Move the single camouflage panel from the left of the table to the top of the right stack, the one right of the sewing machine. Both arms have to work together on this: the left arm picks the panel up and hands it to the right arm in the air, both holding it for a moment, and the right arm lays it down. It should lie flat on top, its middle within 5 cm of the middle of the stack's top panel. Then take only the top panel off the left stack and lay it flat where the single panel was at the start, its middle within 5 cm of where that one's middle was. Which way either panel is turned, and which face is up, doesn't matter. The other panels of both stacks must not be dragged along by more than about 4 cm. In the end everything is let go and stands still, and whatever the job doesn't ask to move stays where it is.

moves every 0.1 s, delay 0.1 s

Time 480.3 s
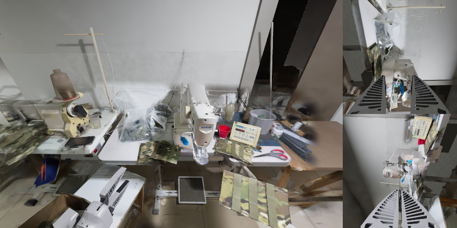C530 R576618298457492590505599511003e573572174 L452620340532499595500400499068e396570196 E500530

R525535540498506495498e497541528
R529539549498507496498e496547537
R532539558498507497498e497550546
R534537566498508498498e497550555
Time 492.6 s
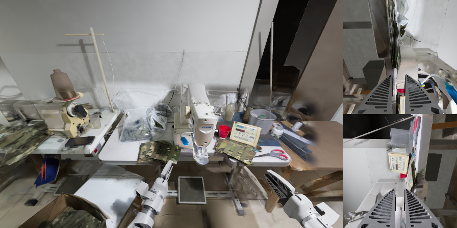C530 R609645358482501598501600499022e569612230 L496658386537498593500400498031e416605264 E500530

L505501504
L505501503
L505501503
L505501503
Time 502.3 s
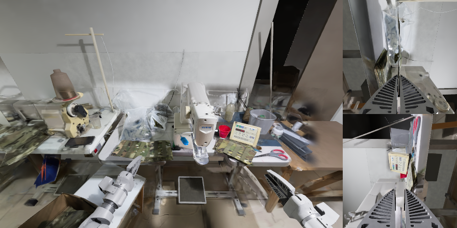C530 R609645358482501598501600499022e569612230 L453647387530498595499400498002e392589257 E500530

L488502498
L488502499500499500498
L487502499
L488502499
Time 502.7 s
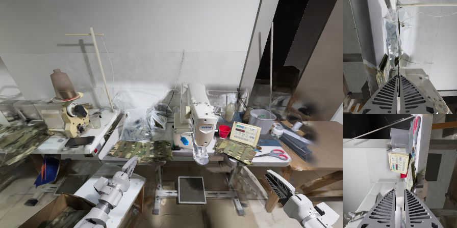C530 R609645358482501598501600499022e569612230 L447648387529498596500400498002e391587256 E500530

L487502499499500500498
L487502499
L488502498500500499498
L488502499
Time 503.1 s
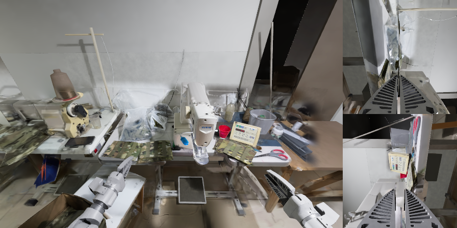C530 R609645358482501598501600499022e569612230 L441648387528498596500400498002e389585256 E500530

L488502499500499500498
L487501499
L487501499
L487501499499500500498
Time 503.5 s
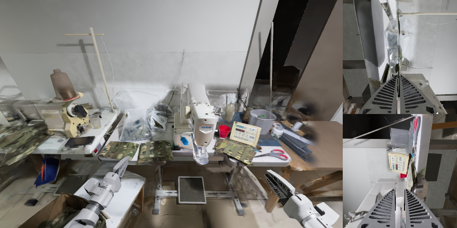C530 R609645358482501598501600499022e569612230 L436649388526498596500400498002e389585256 E500530

L494501499
L495502499
L494502499500500499498
L492500500
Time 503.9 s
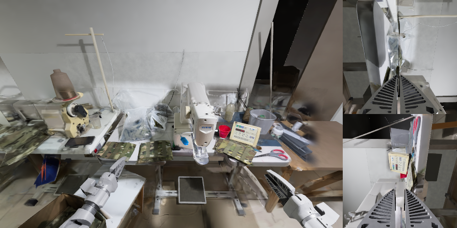C530 R609645358482501598501600499022e569612230 L432649388526499597500400499002e388583256 E500530

L493500500
L494500500
L494500500
L496499500500500500498
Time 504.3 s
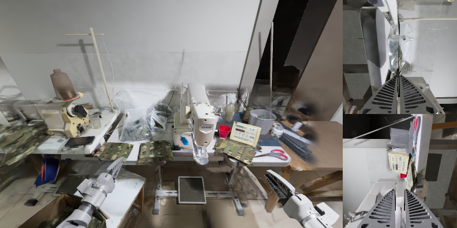C530 R609645358482501598501600499022e569612230 L428650387525499597499400499002e387583256 E500530

L497498501
L497499500
L496500500
L497500499
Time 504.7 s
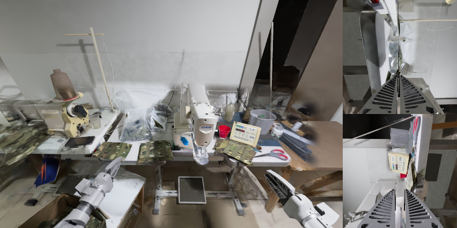C530 R609645358482501598501600499022e569612230 L426650388524499597500400499002e387582256 E500530

L498500500500500499498
L498500500
L499500499
L500499499
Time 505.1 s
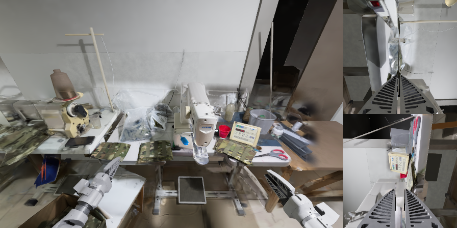C530 R609645358482501598501600499022e569612230 L424650388524499597500400499002e387582256 E500530

L499500500
L499500500
L499500500
hold
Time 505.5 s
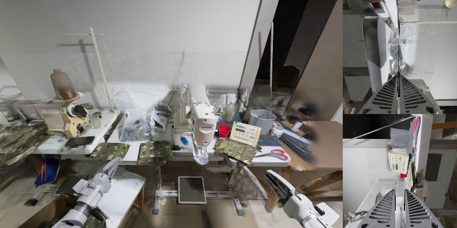C530 R609645358482501598501600499022e569612230 L423650388524499597499400499002e387582256 E500530

L500498500
L500498500
L499499500500500500498
L499499500
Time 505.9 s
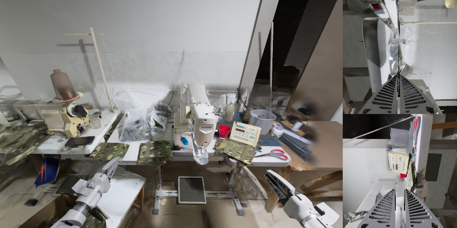C530 R609645358482501598501600499022e569612230 L422650388524499597499400499002e387582256 E500530

L499499500
L499501500
L499501500
hold
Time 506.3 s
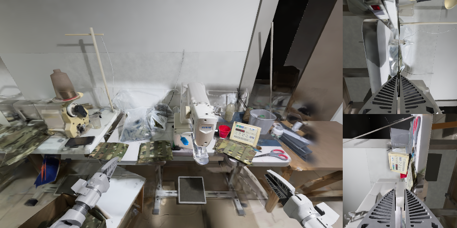C530 R609645358482501598501600499022e569612230 L421650388523499597500400499002e386581256 E500530

L502499500
L503499500
L503499500
L502499500
hold
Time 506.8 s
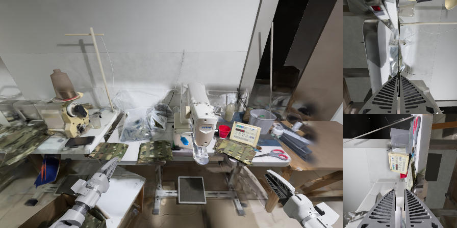C530 R609645358482501598501600499022e569612230 L421650388524499597500400499002e386581256 E500530

hold
hold
L501503501
L501507502
L502510502
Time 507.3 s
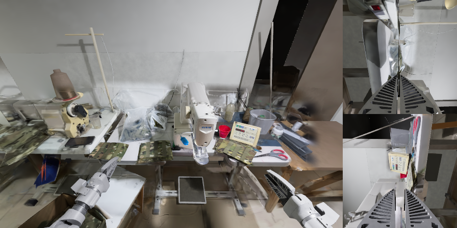C530 R609645358482501598501600499022e569612230 L421650388524499597499400499002e387582257 E500530

L503510502
L503509502
L503508502
L503507501
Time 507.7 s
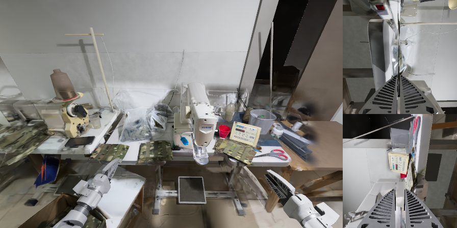C530 R609645358482501598501600499022e569612230 L421654389523499597499400499002e389584258 E500530

L503507501
L503507501
L503507501
L503506501
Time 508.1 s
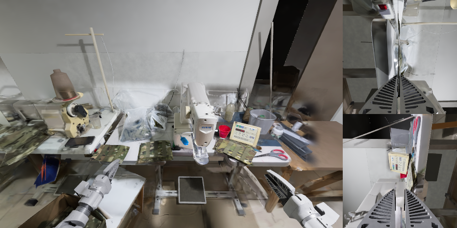C530 R609645358482501598501600499022e569612230 L421657390523499597499400499002e391586260 E500530

L503505500
L503503500
L503504499
L503505499
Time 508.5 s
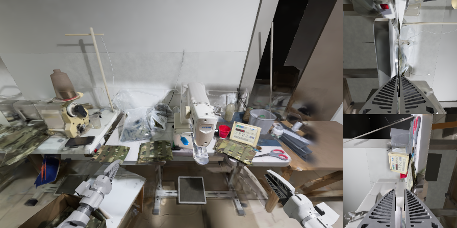C530 R609645358482501598501600499022e569612230 L421658390523499597499400499002e392587261 E500530

L503505499
L503504500
L503504499
L503504499
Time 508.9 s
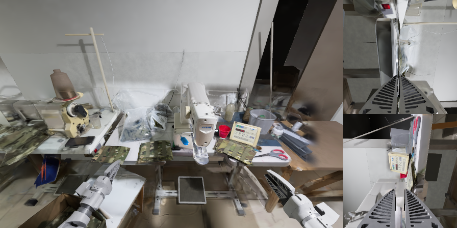C530 R609645358482501598501600499022e569612230 L421659390523499597499400499002e393588261 E500530

L503504499
L503503499
L503504499
L502504499
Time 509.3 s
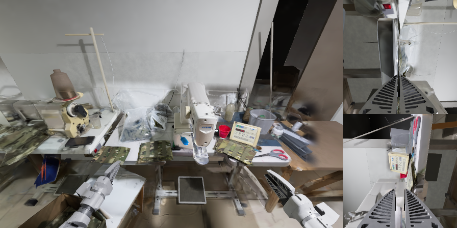C530 R609645358482501598501600499022e569612230 L421660391523499597499400499002e393589262 E500530

L503504499
L503504499
L503504499
L503503499
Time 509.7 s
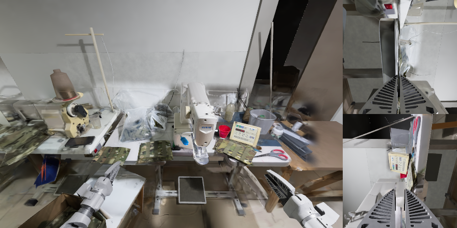C530 R609645358482501598501600499022e569612230 L421661391523499597499400499002e394589262 E500530

L503502499
L503502499
L503501499
L503501499
